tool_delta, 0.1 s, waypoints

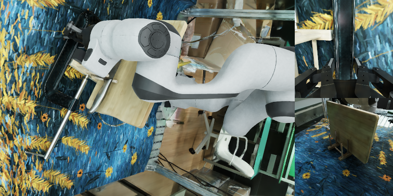R 440 611 -102, 15 98 -10, -77 18 61, 39. Camera 634, 73 58 -36, 62 -78 0

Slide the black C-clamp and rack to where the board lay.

R493539490497501498461
